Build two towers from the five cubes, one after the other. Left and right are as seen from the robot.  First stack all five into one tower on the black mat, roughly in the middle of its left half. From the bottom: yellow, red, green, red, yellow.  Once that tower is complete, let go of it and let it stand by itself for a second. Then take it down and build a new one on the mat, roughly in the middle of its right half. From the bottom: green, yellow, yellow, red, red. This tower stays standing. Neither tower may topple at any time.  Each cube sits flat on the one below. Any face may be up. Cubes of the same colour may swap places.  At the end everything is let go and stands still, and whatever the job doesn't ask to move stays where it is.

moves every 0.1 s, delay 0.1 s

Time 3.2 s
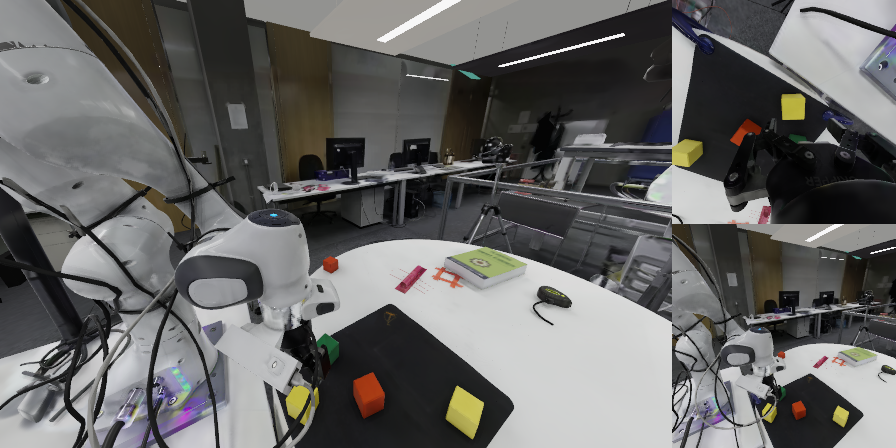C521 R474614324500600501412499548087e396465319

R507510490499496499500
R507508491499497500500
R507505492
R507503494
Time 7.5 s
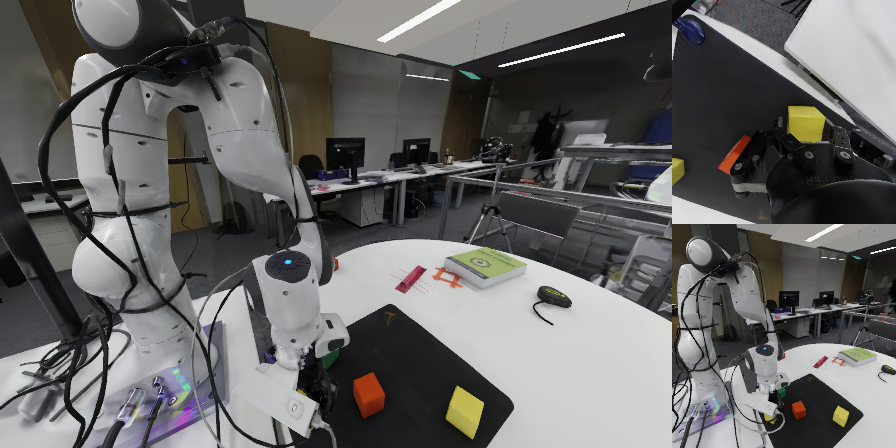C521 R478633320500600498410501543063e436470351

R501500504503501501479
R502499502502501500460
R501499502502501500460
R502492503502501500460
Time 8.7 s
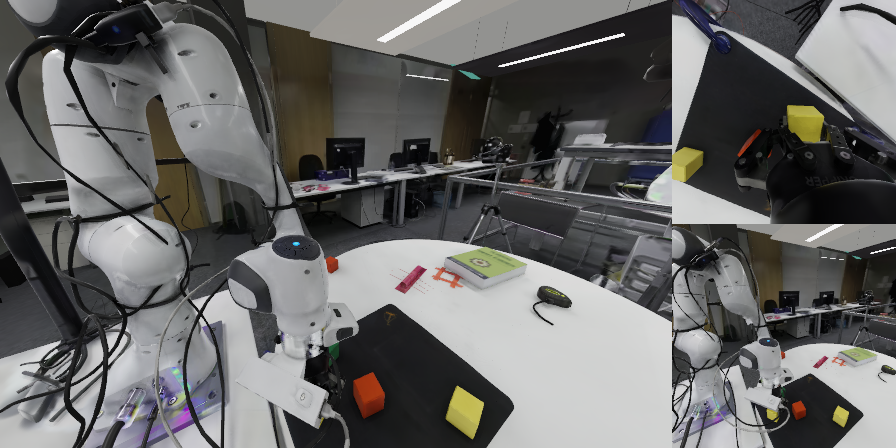C521 R482624317500600495410502543051e426466346

R493498518506503501490
R494497517505503501490e477497448
R497487519504504501490e462497435
R501477521504506500490e448498429
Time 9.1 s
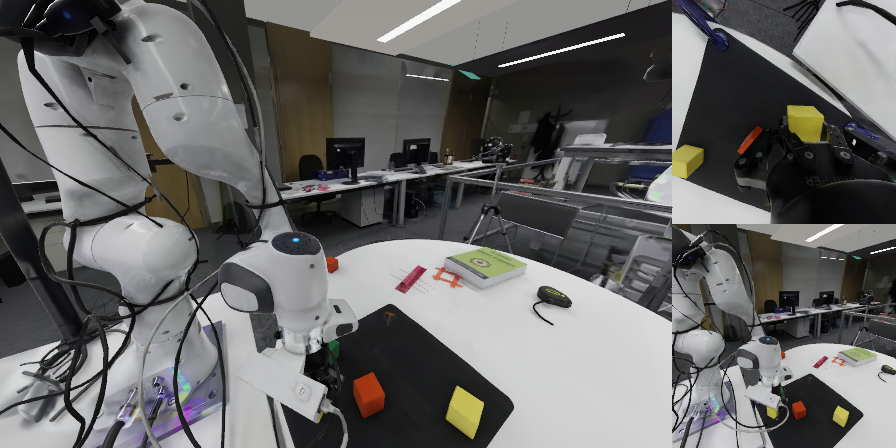C521 R481623319499600496410501544051e421465339

R517463531505512499490e444499435
R534451539505517497490e447499448
R543454541504519496490
R541464541502518497490
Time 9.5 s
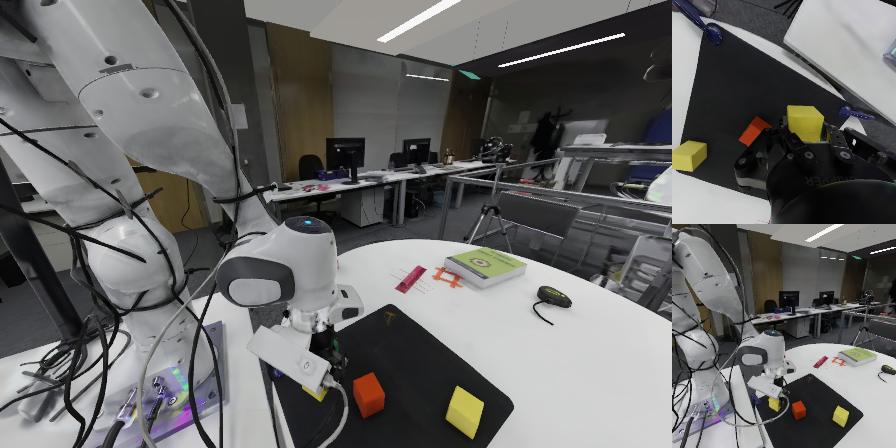C521 R486617326498600499415499552051e413464327

R533477538501517500490
R530488538500517502490
R530495538499517502490
R531500535498517502490
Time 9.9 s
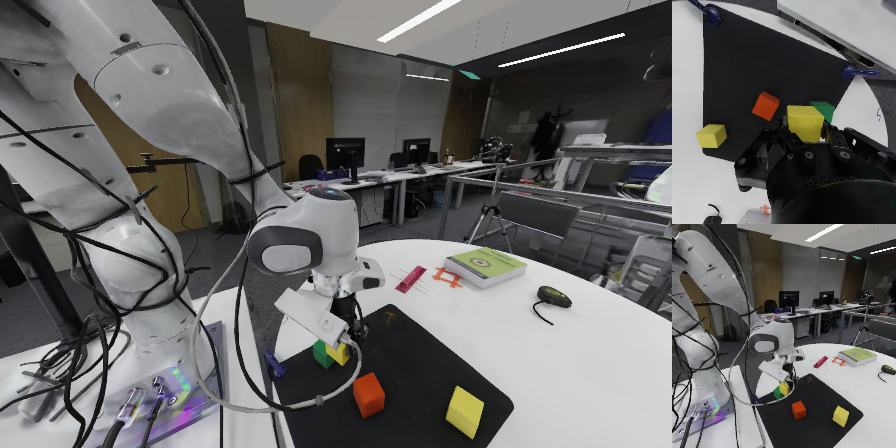C521 R497609338502600503424499565051e412464327

R528506530497515503490
R526510524496513503490
R526514522495512502490
R527516521495511502490
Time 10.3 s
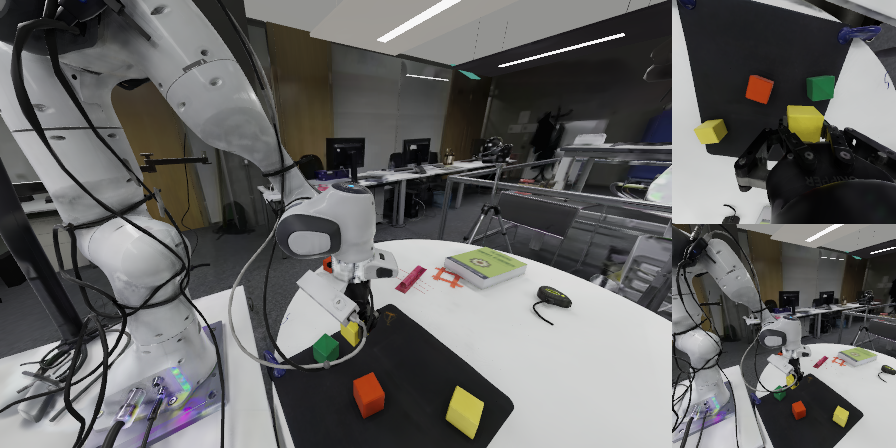C521 R505609348501600504435497576051e420464339

R525525519495510502490
R523531515496508502490
R519535510496506502490
R516533505496505502490
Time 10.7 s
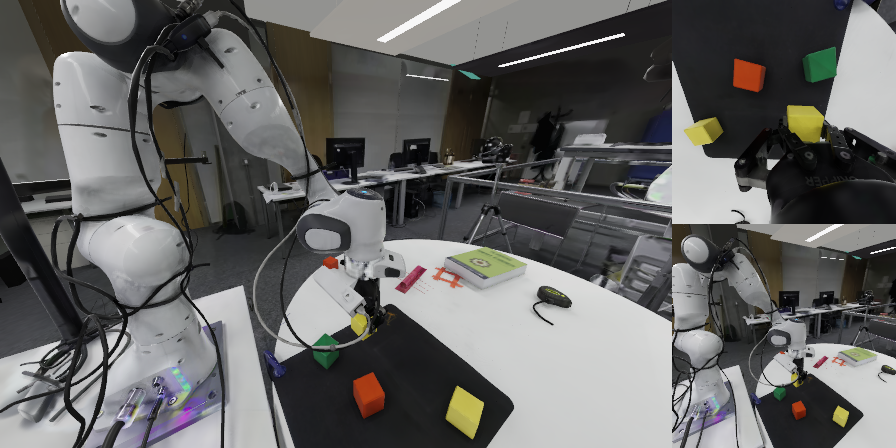C521 R512615355501600503444498583051e428468356

R513528501497504501490
R511523500498503500490
R509518499
R508513499
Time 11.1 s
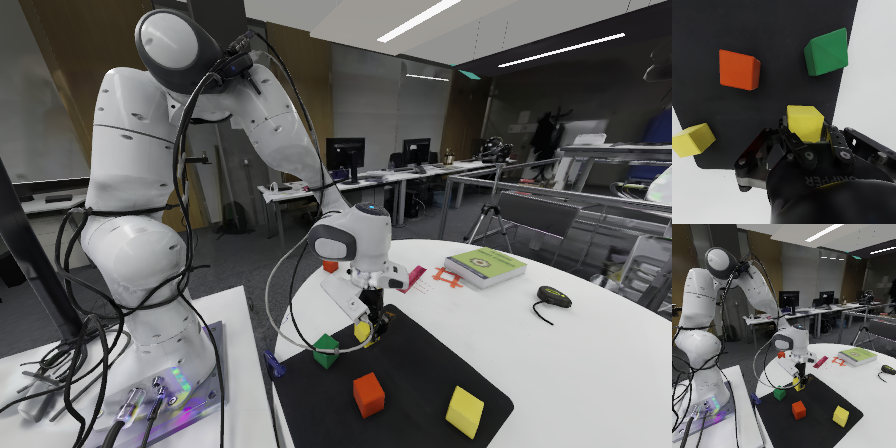C521 R514623357498600501447499585051e435474367

R507511499
R507509500
R506509500
R506509500
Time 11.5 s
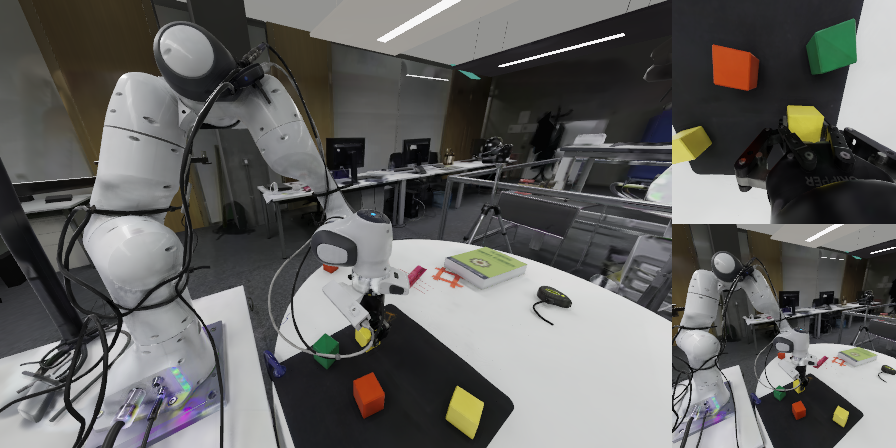C521 R514627357498600500447499585051e438477369

R506507499
R506504499
R506502499
R506500499
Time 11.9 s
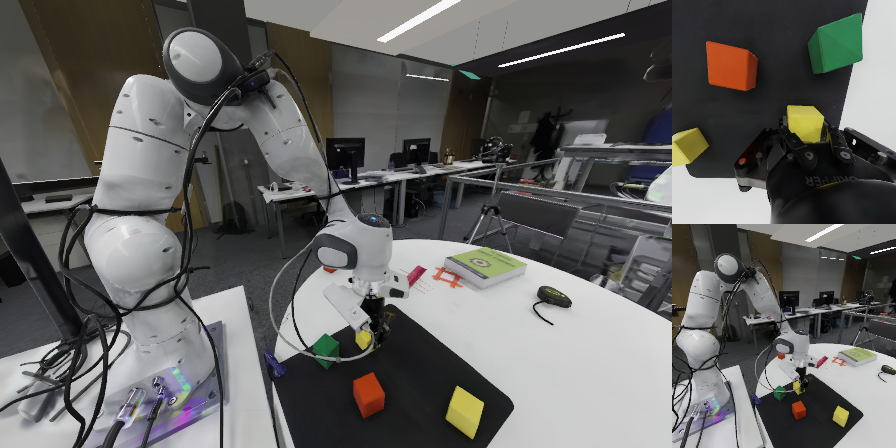C521 R514629357498600500447499585051e440478370

R505499500
R505499500
R504500500
R502500500
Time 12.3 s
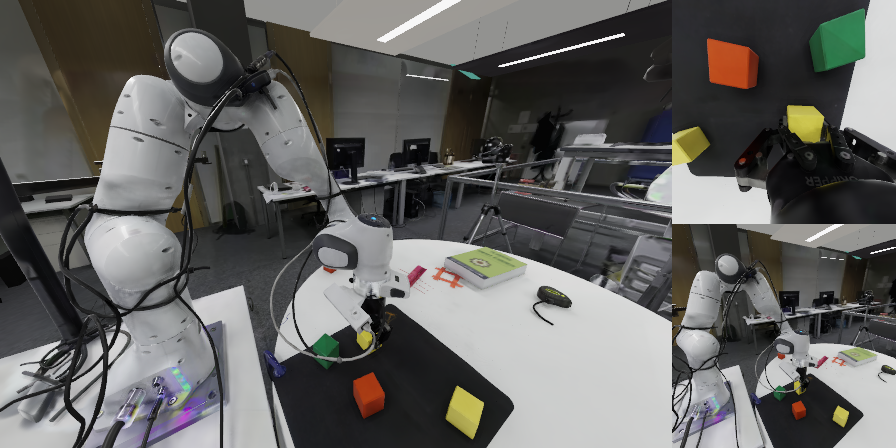C521 R515629357499600500447499585051e440478370

hold
hold
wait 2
R501504500
R502509500
